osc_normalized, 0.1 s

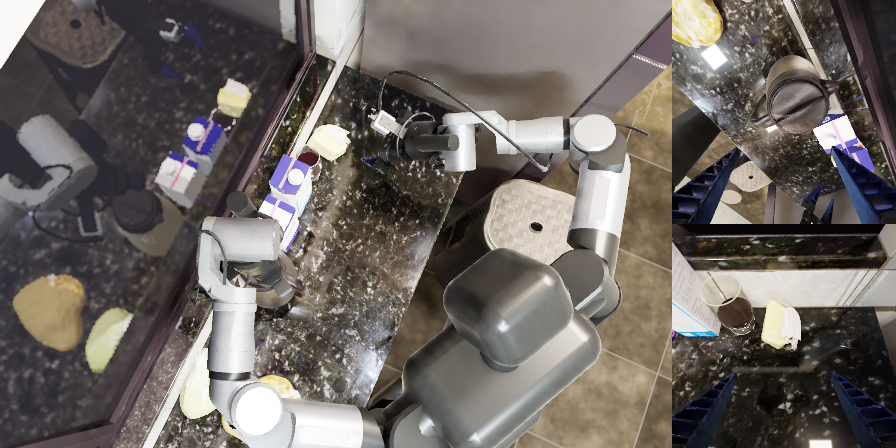R 538 -175 135, 63 33 -70, 47 -88 0, 103. L 408 217 328, -1 -2 -100, 100 -4 0, 102. Camera 159 244 1541, 18 -15 -97, -61 -79 1

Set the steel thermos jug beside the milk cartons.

[0.000, 0.000, 0.000, 0.000, 0.000, 0.000, -0.99, -0.016, -0.006, 0.025, 0.000, 0.000, 0.000, -1.00]
